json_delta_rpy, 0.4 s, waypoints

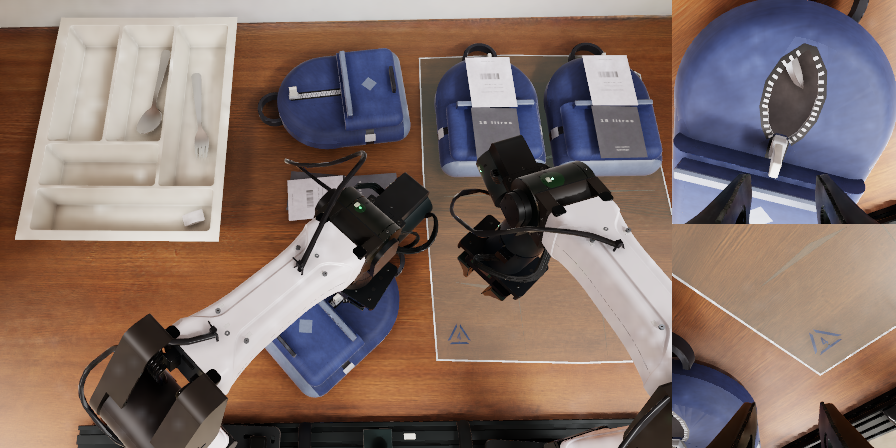R 247 -126 128, -15 14 -98, -70 -72 0, 31. L 235 59 125, 1 6 -100, -49 -87 -5, 32. Camera 59 55 896, 32 3 -95, 5 -100 -2

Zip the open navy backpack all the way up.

{"right": {"position": {"x": 0.1, "y": 0.1, "z": -0.1}, "grip": 0.34}, "left": {"position": {"x": -31.9, "y": 32.2, "z": 3.2}, "rotation": {"roll": 2.1, "pitch": -10.1, "yaw": 29.1}}}
